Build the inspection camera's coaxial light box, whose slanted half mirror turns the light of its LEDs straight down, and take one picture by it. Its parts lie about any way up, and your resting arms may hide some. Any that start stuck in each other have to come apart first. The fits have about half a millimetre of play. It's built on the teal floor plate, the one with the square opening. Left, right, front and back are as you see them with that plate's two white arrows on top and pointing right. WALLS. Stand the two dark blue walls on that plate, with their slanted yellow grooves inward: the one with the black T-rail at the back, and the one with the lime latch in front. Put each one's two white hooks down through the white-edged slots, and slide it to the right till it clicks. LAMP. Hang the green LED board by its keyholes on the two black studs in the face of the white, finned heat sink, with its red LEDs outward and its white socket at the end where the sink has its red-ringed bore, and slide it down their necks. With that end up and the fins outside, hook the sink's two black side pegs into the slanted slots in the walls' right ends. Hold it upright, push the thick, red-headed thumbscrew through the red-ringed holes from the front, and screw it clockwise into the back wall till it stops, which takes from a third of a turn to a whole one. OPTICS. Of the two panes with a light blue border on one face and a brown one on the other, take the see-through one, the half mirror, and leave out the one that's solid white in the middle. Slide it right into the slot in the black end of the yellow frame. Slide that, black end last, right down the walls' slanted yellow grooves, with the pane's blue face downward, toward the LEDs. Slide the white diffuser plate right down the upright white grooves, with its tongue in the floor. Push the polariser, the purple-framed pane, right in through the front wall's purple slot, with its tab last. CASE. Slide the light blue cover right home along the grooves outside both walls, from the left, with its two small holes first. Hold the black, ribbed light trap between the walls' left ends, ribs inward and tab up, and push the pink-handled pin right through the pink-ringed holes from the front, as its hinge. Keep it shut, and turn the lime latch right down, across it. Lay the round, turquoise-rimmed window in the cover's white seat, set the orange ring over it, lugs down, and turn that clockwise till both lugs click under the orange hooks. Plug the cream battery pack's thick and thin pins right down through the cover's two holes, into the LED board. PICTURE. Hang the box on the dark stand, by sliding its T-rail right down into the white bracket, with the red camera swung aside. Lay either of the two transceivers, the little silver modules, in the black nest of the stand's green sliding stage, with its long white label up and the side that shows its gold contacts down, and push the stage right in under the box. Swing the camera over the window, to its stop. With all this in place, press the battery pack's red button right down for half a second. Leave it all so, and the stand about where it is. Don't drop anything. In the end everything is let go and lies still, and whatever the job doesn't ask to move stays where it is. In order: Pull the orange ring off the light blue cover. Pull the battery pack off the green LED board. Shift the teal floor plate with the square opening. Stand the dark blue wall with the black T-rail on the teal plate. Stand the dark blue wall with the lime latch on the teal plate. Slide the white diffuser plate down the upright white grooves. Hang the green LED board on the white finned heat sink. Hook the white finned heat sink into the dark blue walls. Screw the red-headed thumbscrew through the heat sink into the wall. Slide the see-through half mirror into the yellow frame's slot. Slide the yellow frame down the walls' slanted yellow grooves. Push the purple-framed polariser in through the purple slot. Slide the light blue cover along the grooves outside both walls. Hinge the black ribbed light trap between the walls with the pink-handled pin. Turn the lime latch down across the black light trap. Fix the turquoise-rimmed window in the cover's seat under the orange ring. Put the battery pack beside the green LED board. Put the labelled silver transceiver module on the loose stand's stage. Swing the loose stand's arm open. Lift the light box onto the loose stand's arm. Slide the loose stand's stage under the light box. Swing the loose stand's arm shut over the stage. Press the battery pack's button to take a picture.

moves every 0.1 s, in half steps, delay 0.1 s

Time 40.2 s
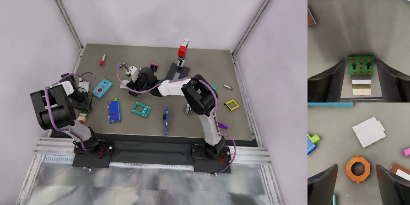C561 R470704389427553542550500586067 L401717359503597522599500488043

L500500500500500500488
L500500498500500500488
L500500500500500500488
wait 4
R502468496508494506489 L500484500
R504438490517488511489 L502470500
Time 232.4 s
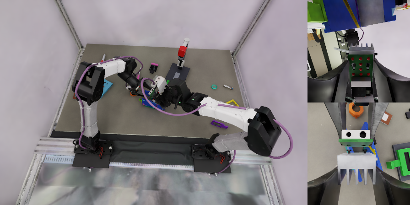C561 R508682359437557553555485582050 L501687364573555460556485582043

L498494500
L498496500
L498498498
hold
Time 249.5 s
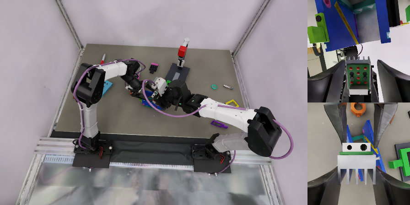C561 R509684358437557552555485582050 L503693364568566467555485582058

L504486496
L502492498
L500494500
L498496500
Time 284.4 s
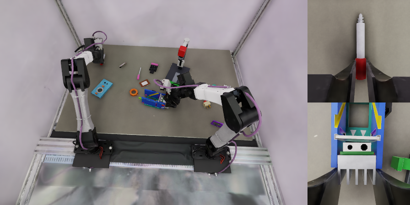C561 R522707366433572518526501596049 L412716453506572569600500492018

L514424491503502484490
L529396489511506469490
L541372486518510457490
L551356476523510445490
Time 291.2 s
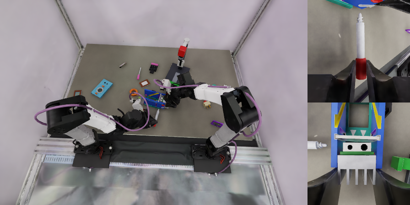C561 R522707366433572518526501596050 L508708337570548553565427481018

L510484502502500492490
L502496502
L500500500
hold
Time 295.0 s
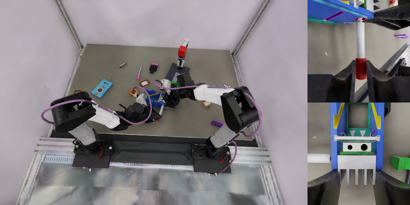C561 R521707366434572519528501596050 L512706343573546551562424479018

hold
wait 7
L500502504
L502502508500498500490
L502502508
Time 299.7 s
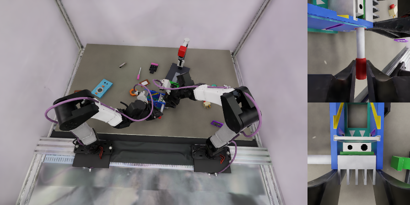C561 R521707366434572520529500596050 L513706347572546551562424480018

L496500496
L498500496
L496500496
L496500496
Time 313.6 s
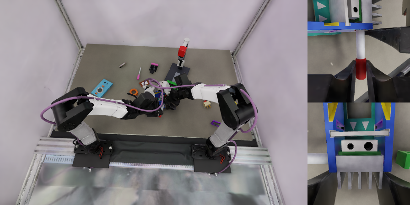C561 R524712365442579518532503595059 L514705349563564544577443472018

R484466509507492512500 L494502494487500479490
R482464509511492524500 L494502494487500479490
R482462509514494535500 L494502494487500479490
R482460511518494547500 L494500492487500479490
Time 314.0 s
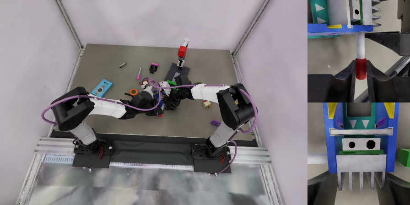C561 R525714364442579517532503595059 L514706350569560542572435474018

R477448515523494557500 L494500492487500477490
R473440521525494561500 L492500492487500477490
R471438521525494561500 L492502492487500477490
R471440521522492549500 L490502492489500482490
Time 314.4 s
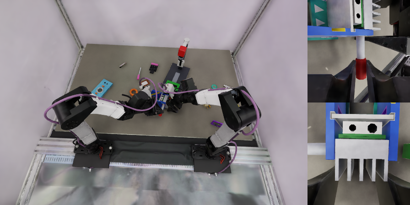C561 R526714363429567521533505594059 L515705350574553540565427477018

R471442521520492537500 L490502490491500488490
R471444521517492527500 L490500490492500494490
R473444521517492523500 L490502490492498496490
R473444521517490523500 L490502490494500498490
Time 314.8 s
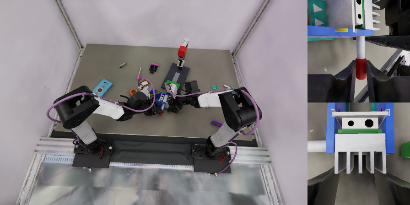C561 R525714363425562523534506594059 L515705350576551540562425478018

R473444521517490523500 L490502490494500498490
R473446519515490521500 L490502492
R479452519515492517500 L492500492
R487462517513494511500 L494500496
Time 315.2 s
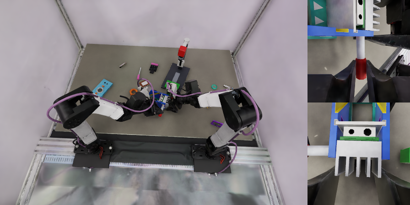C561 R523711364420556522530506595059 L514706349577551539561424479018

R491470514510498508500 L494500496
R497484512506500504500 L494500496
R498492510 L496500496
R498496508 L498500496
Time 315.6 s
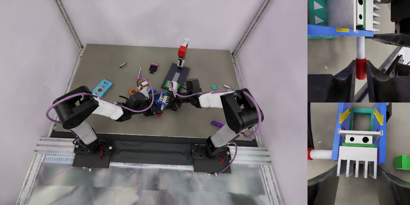C561 R522707365418552523529504596059 L514705349577551539561423480018

R500498508
R500498506
hold
hold
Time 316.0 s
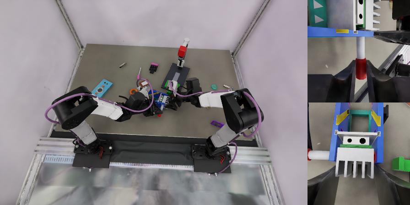C561 R522707366418552523529503596059 L513706349577551539561424480018

R502504500
R502504500
R502504500
R502504500
R502504500
R502504500
R502504500
R500504496500500498477
R498504492500500498477
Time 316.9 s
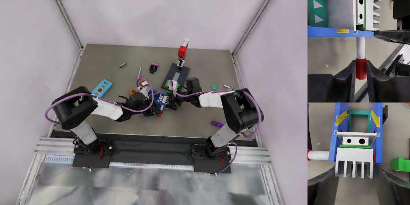C561 R522707366418552524529503596051 L513706349577551539561424480018

R498504492500500498483
R500504492500500498487
R502504494500502498487 L502500508
R502504494500502498487 L505500514
R502504492 L507500518
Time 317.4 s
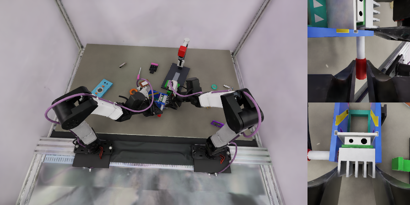C561 R522707366418552524529503596050 L513706349576552539562424480018

R500504492 L511500524500502498490
R502504492 L511500525
R500506490 L513502529
R499506488 L513502527
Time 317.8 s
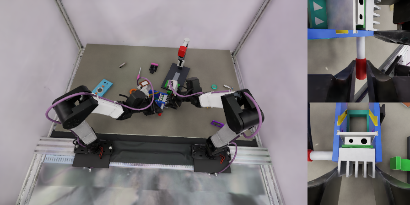C561 R522706367419552526531501595050 L514705351577552538561423481018

R497506486 L513502529504504498490
R495506486496496500490 L511500527
R495506484494494502490 L513500531
R493504482494494502490 L516500533
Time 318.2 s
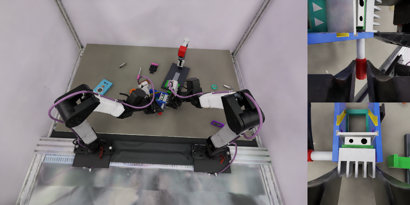C561 R523707367420553528533500594050 L514706352578552536561423480018

R493504482494494502490 L516500533
R493504482494494502490 L516498533
R493504482494492502490 L513496531506498498490
R493504482494492502490 L511496531506496498490
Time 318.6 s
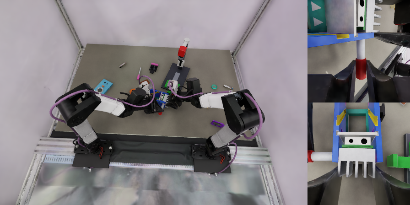C561 R523707367420553528533500594050 L515706352578553533561423480018

R493504482494492502490 L511496531508496498490
R493504482494494502490 L511496531508496496490
R493504482494494502490 L511496531508496496490
R493504482494494502490 L511496531508496496490
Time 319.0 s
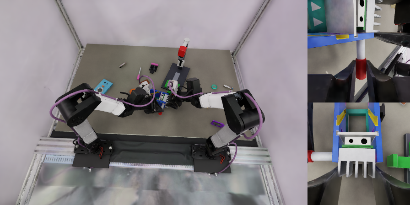C561 R523707367420553528533499594050 L515706352578553533561423480018

R493504482494494502490 L511494531508494496490
R493504482494494502490 L509494532508494496490
R493504482494494502490 L509494532508492496490
R493504482494494502490 L509494532508492496490
R493504482494494502490 L509494532508492496490
R493504482494494502490 L509492532508492496490
R493504482494494502490 L507494522506496498490
R493504482494494502490 L505494514506498500490
R493504482494494502490 L502496508504500500490
R493504482494494502490 L500496504502502500490
R493504482494494502490 L498498498502504502490
R493504484494494502490 L498498492500506502490
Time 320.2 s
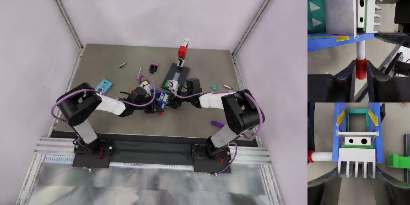C561 R523707367420553528533499595050 L515706352579553532561423479018

R493502486494494502490 L496498492
R498502490 L496498490
R504502502 L498498490
R506502510500506498490 L498498492
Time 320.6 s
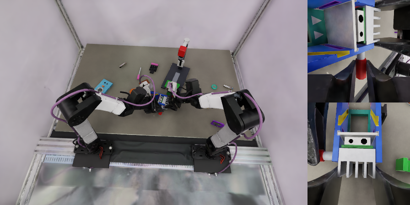C561 R521707364417552522527502596050 L515706352578554532561424479018

R509502512500506498490 L500498492
R509502512500506498490 L500498492
R507502512500506498490 L500498492
R507502512500506498490 L498498492
R506502510500506498490 L498498492
R506502510500506498490 L498498492
R506502510500506498490 L500498492
R506502510500506498490 L500498492
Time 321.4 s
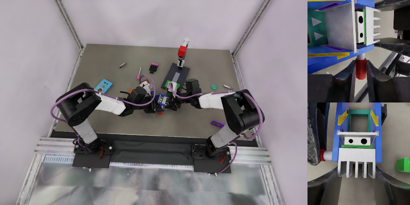C561 R521707364417552522527503596050 L515706352578554532561424479018

R506502510500506498490 L500500492
R506502510 L500500494
R506502510 L500500494
R504502510 L500500494
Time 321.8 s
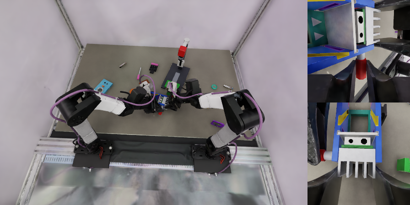C561 R521707364417552522528503596050 L515706352578554531561424479018

R504502508 L500500494
R502502508 L500500494
R502502508 L500500494
R502502508 L500500494
R502502508 L500500494
R502502506 L500500496
R502500506
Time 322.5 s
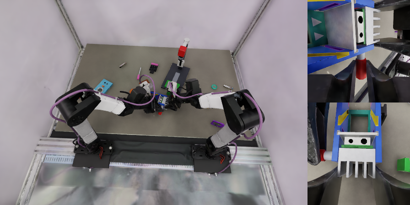C561 R521707364417552522528504596050 L515706352578554531561424479018

R502500506
R502500506
R502500506
R502500506
R502500504
R502500504
R502500504
R502500504
R502500504
R502500504 L500500498510488496517
R502500504 L498498498520474493517
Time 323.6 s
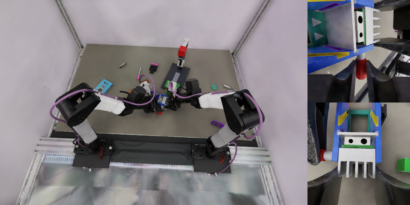C561 R521707364417552522528504596050 L514706352578554531561424478018

R502500504 L496496500528462491514
L495498520529444489500
L490498543529432487500
L488492551529426483500
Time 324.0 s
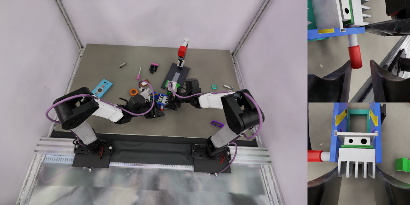C561 R521707364418552523529503596050 L515705346578545543559426469033

R500500496 L486492553529424481500
R498498494498498502490 L486490553529422477500
R498498492496496502490 L484486551531422475500
R498498490496496502490 L480482549531422471500
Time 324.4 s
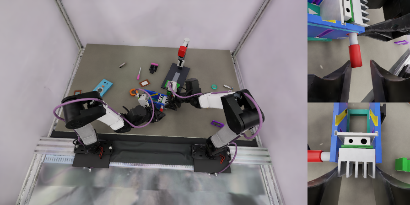C561 R521707364418552523529503596050 L516706346569533565563428470033

R498498490496496502490 L478480547523434473500
R496498490494496502490 L476478545513448475500
R496498492494496502490 L476478543507460480500
R496498490494496502490 L478484539503466482500
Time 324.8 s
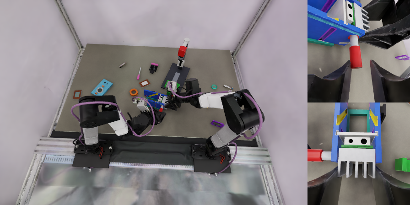C561 R521707365418553523529503596050 L515705348560523577564428472033

R498498490 L480486535501468484500
R498500490 L482488533501470484500
R498500492 L481490529499472486500
R498500490 L485494525499478488500
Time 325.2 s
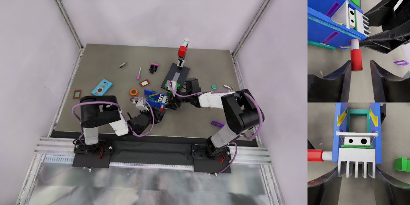C561 R521707365418553523529504596050 L515703350556520580562426475033

R498500492 L487496519500482494500
R496500492 L491500514500488498500
R498500492 L492504508500492502500
R496500492 L496506504
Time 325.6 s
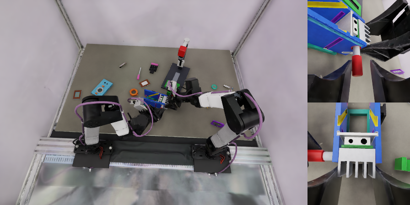C561 R521707365418553523529504596050 L513702352551517584560423479033

R496500492 L498508500
R496500492 L500510498498502506500
R496500494 L500512496498502506500
R498500494 L500512496498502506500
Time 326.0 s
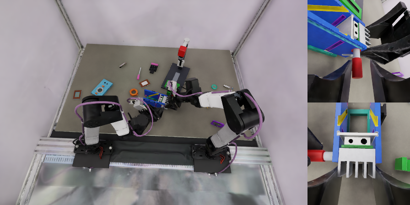C561 R521707365418553522529504596050 L513701353550516585560422480033

R498500494 L500510496498502506500
R498500494 L500510496498502506500
R498500494 L498510496500502506500
R498500496 L498508496
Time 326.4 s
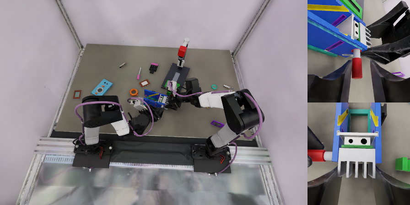C561 R521707364418553522528504596050 L513702353550517585561423480033

L498506496
L498506496
L498506498
L498506498
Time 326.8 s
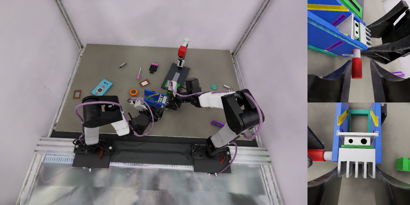C561 R521707364418553521528505596050 L513702353550517585561423480033

L498506498
L500512500
L502516502500500502500
L502518504
L504508506
L506492506
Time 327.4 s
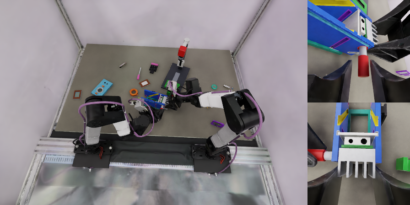C561 R521707364418553521528505596050 L513706352549520585564425481033

L506484506502498492500
L506484506502498492500
L506486506502498494500
L506486508502498494500
L506486506502498494500
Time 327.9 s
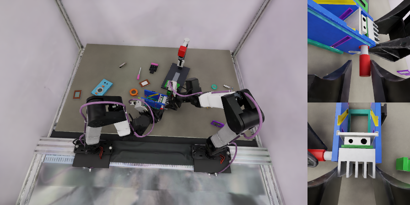C561 R521707364418553521528505596050 L513706352550520585563425480033

L502490506
L500494504
L498496504
hold
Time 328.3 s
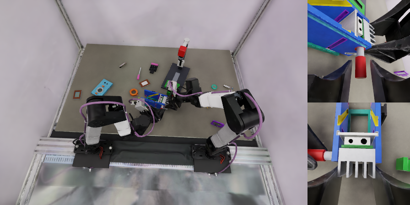C561 R521707364418553521528505596050 L514705353550518585561424480033

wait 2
L498500500500500500495
L498500500500500500495
L498500500500500500492
L498500500500500500492
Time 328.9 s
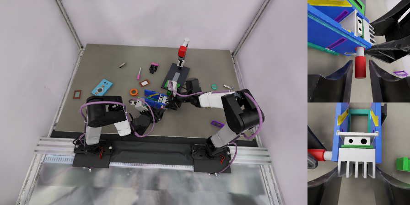C561 R521706364418553521528505596050 L514705353550518585561424480028

L498500500500500500492
L498500500500500500492
L498500500500500500492
L498500500500500500492
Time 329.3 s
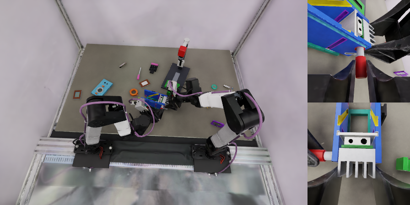C561 R521706364418553521528505596050 L514705353550518585561424480019

L498500500500500500492
L500500500500500500495
L498500500500500500495
L500500500500500500506
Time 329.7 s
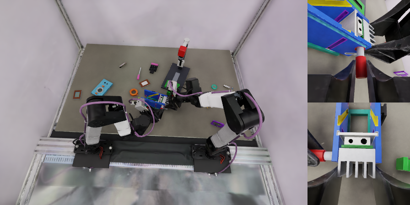C561 R521706364418553521528505596050 L514705353550518585561424480018

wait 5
L500500504
L502500508
L503500512
L505500516
L507500520
L509500520
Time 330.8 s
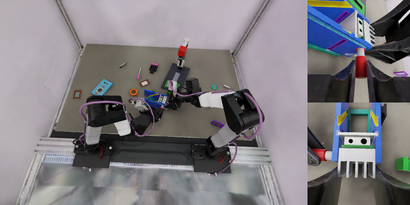C561 R521706364418553521528505596050 L514705353550518584561423480018

L509498518507500520500
L511496518516498541500
L511496516521498561500
L509496512525498573500
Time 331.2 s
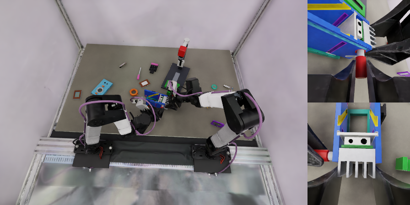C561 R521707364418553522528505596050 L515705355548520585569432477018

L504496506526498579500
L502496502526500581500
L504496502526500581500
L504496500526502581500
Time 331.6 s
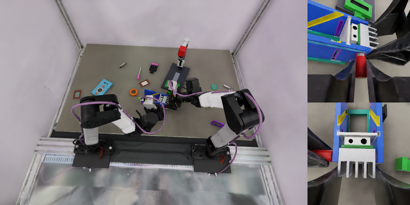C561 R521706364418552522528505596050 L515704356539525588588463472018

L504496500526502581500
L506496500526502581500
L506496500526502581500
L508498500526500579500
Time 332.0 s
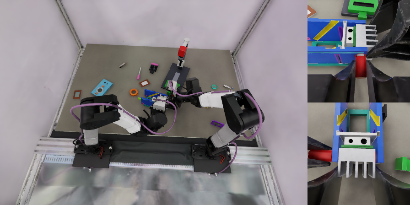C561 R521706364418552522528505596050 L515704356530528591595501468018

L508498498526500579500
L508498498526500577500
L508498498526502577500
L510500498526502577500
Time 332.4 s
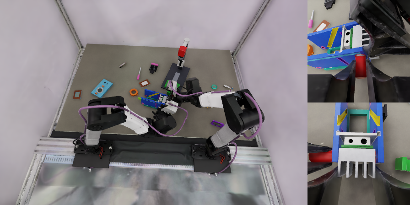C561 R521706364418552522528505596050 L516704356519525595586543471018

L510500498526502577500
L510500498526502577500
L510500498524502577500
L512502497524502577500
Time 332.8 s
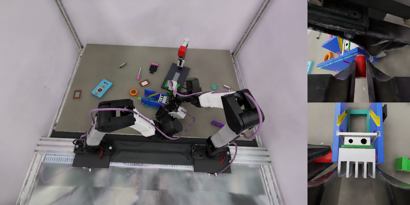C561 R521706364418552522528505596050 L516704356512520597567571477018

L512502497524502577500
L512504497524502575500
L512502497517502553500
L512500497510502534500
